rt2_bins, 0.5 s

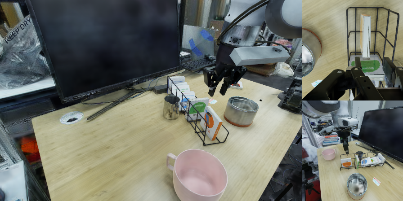R 516 17 183, 9 -7 -99, 56 83 -1, 39. Camera 369 504 428, 58 -62 -53, -73 -69 2

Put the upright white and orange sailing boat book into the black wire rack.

0 128 128 127 128 128 128 142
